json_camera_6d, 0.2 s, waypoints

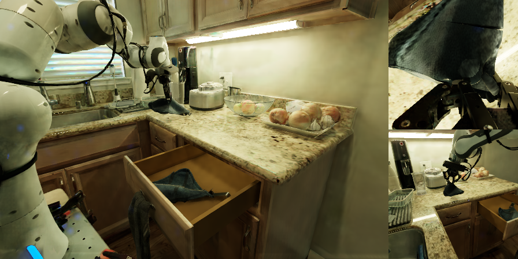R -150 -175 1112, 9 80 59, -13 -58 81, 28. Camera 318, -2 -94 -34
{"arm": {"position": [-0.150, -0.175, 1.112], "rotation": [-0.988, 0.151, -0.046, -0.126, -0.579, 0.806], "gripper": 0.028}}

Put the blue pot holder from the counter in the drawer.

{"arm": {"position": [-0.157, -0.191, 1.075], "rotation": [-0.987, 0.148, -0.055, -0.129, -0.558, 0.819], "gripper": 0.000}}
